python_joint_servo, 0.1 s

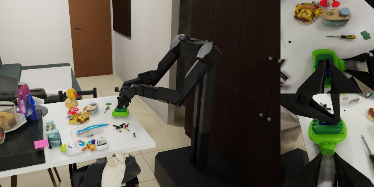R joints -32 19 25 -58 -19 54 24, 519 -110 15, 36 72 -59, 89 -45 -1, 35. L joints 41 -3 -54 69 32 21 -54, 564 -50 73, 57 -29 -76, -45 -90 1, 9. Camera 1034 1684 820, -32 -88 -34, -94 34 0
right.servo_j([-0.551, 0.338, 0.428, -1.007, -0.332, 0.938, 0.425])
right.gripper.move(0.035)
left.servo_j([0.723, -0.044, -0.935, 1.198, 0.565, 0.365, -0.941])
left.gripper.move(0.009)

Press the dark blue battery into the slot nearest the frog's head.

right.gripper.move(0.022)
left.servo_j([0.717, -0.049, -0.937, 1.204, 0.566, 0.366, -0.954])
left.gripper.move(0.000)
